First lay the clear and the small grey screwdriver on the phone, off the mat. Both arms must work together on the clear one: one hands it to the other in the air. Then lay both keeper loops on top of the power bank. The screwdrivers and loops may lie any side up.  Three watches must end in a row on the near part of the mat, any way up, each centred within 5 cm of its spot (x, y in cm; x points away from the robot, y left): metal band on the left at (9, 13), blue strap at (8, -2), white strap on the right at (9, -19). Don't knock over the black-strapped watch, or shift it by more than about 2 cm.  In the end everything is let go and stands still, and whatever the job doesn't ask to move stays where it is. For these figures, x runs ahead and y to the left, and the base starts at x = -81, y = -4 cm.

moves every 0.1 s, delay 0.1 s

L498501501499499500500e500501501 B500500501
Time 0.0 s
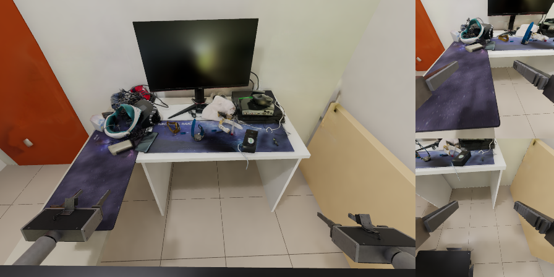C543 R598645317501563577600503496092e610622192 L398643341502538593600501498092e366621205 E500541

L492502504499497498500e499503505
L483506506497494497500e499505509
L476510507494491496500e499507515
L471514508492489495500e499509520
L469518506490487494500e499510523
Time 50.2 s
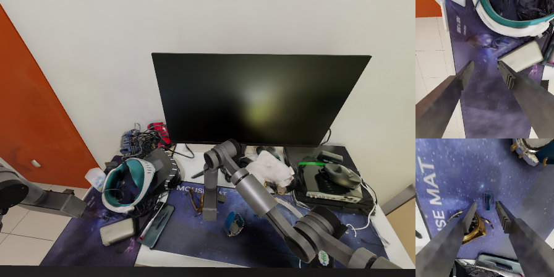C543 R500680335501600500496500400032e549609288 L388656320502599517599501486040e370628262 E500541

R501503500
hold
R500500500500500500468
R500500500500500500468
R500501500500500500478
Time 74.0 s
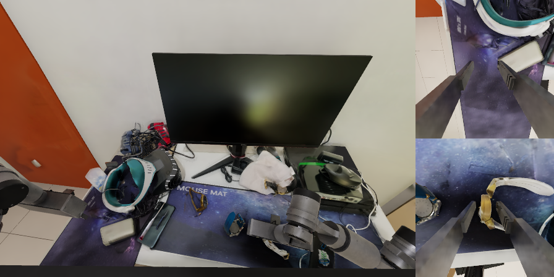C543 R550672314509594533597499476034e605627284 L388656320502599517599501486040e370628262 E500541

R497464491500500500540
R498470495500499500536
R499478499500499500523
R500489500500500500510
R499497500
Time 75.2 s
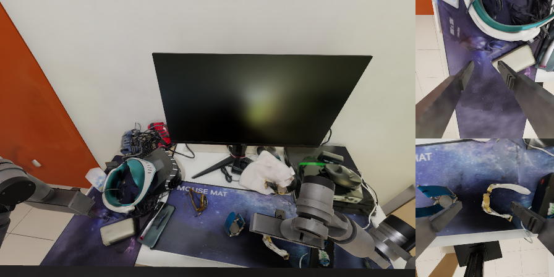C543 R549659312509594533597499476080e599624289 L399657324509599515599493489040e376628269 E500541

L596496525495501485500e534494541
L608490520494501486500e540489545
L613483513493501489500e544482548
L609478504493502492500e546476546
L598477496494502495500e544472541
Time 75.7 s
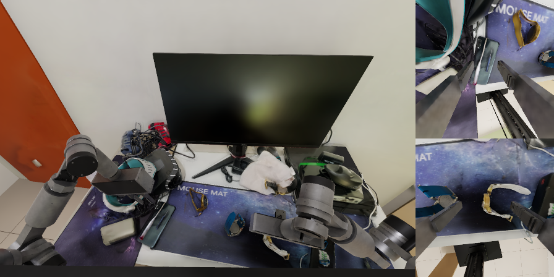C543 R550659312509594533597499476080e599624289 L455652333530595502595470491040e395621289 E500541

L583479490496501498500e540470535
L566482488497501501500e535472527
L547487489e528476520
L527492493500500501500e516486511
L509497498e507494504
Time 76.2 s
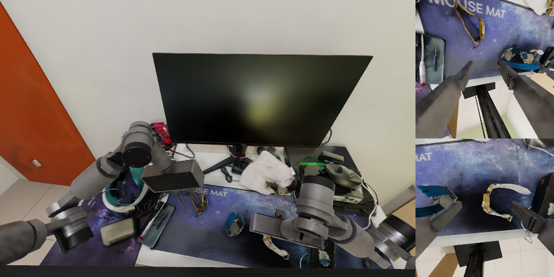C543 R550659312509594533597499476080e599624289 L486645328530595497595470492040e410610303 E500541

hold
hold
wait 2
L502504504e501499501
L506513513499500500500e502497502
L509523525e503495503
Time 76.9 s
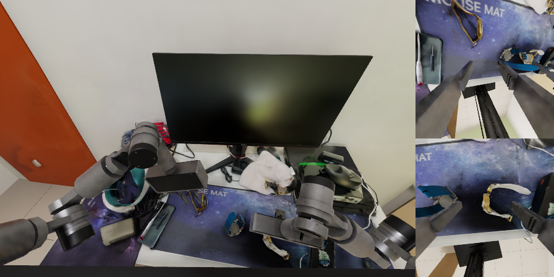C543 R550659312509594533597499476080e599624289 L487647330530595497595470492040e412608304 E500541

L508531533e503494504
L505533535e502494504
L501530530e502495503
L499519520e501497502
L499507508e500499500
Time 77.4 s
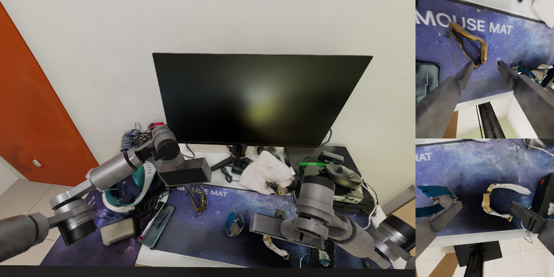C543 R550659312509594533597499476080e599624289 L489662345529595496595470493040e413606306 E500541

hold
hold
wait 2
L502506501
L504512501
L504511501501500500500
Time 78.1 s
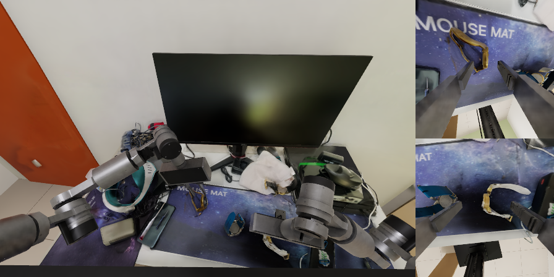C543 R550659312509594533597499476080e599624289 L490664346530595497595470493040e414606305 E500541

L504512501
L505513500e509509492
L505513500e511510491
L505514499
L504511499
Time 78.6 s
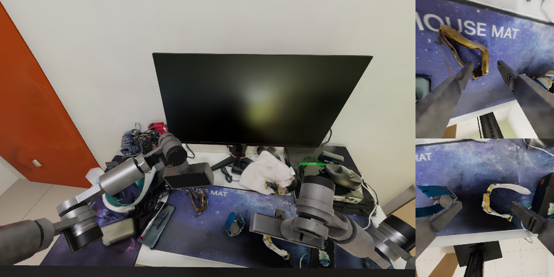C543 R550659312509594533597499476080e599624289 L492671346530595497595470492040e417609303 E500541

L503510500
L504512500
L503509500
L501503500
Le503504496
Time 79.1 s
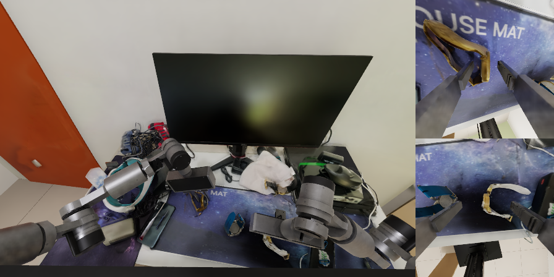C543 R550659312509594533597499476080e599624289 L493675347530595497595470493040e419610302 E500541

L500500500500500500460e503504496
L501501499500499500460
L500500500500500500470
L500500500500500500483
L500500500500500500487
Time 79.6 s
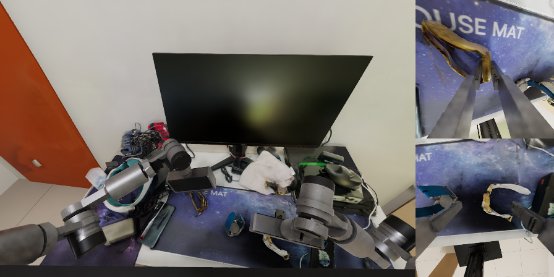C543 R550659312509594533597499476080e599624289 L493675346530595498595470492014e420611301 E500541

L500500500500500500487
L500500500500500500487
L500493498
L499485496
L499477495
L500471496
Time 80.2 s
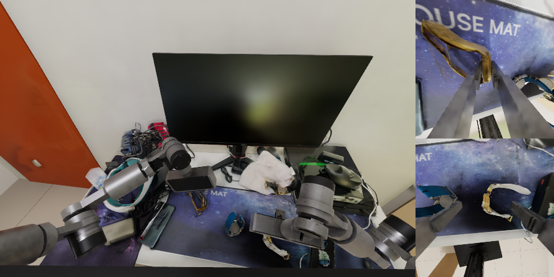C543 R550659312509594533597499476080e599624289 L494669344530595497595470492014e420610301 E500541

L500475498
L500482500
L500491500
L500497500
hold
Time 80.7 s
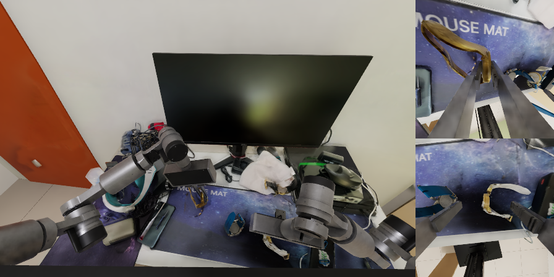C543 R550659312509594533597499476080e599624289 L493662344530595497595470492014e420610302 E500541

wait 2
L501503493e500506495
L501508476500501500490e500520484
L500513457500502499490e500535469
L497514446500502498490e500542457
L494511445499500497490e500541452
